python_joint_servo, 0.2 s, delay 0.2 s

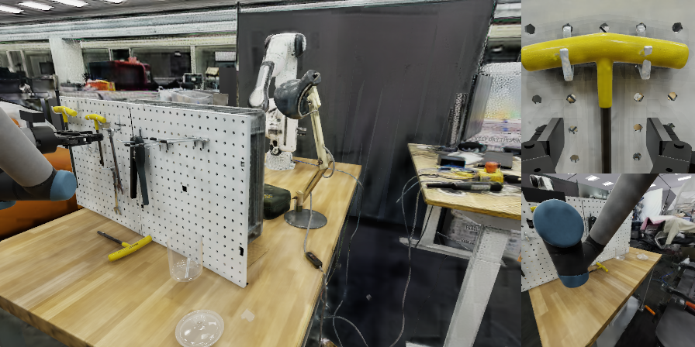R joints -147 -38 92 -231 -129 2, 650 401 303, 99 -10 -4, -10 -99 -1, 55. Camera 151 -465 470, 83 46 -30, 49 -87 3
arm.servo_j([-2.559, -0.664, 1.602, -4.029, -2.254, 0.042])
arm.gripper.move(0.055)

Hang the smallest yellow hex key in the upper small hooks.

arm.servo_j([-2.491, -0.717, 1.727, -4.097, -2.319, 0.048])
arm.gripper.move(0.085)
